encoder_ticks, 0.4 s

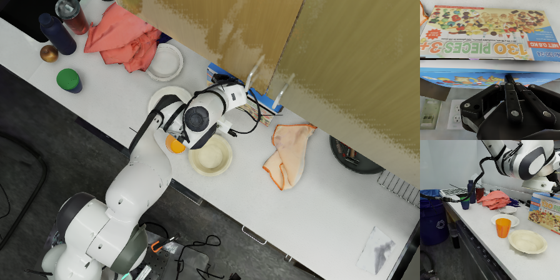R joints -25 22 11 -109 4 174 -8, 760 -202 195, 68 -13 -72, 19 98 1, 0. Camera 295 -286 1460, 19 7 -98, 36 -93 0
1767,2298,2169,804,2088,4033,1954,0

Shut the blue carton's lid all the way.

1766,2319,2164,824,2082,4033,1947,0
